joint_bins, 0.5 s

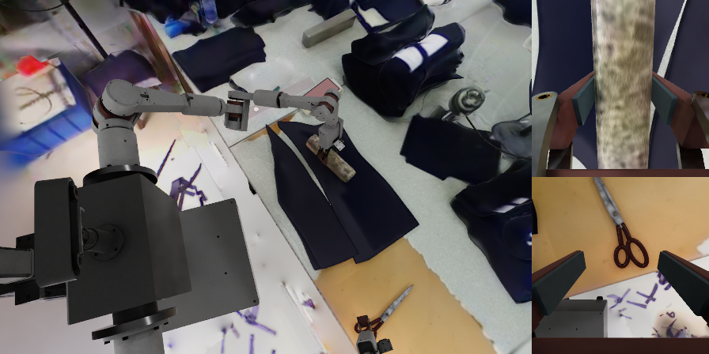R joints 141 -76 -85 -97 12 126 -3, 614 -398 127, 38 0 -93, 0 -100 0, 78. L joints -139 -82 129 -82 -44 101 19, 697 206 86, 11 -25 -96, -89 -45 2, 51. Torso joints 484. Base. Camera 350 -135 1093, 8 31 -95, 97 -26 0

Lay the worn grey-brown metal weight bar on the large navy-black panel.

128 128 128 128 128 128 128 255 106 99 137 200 131 97 171 29 128 128 128 128
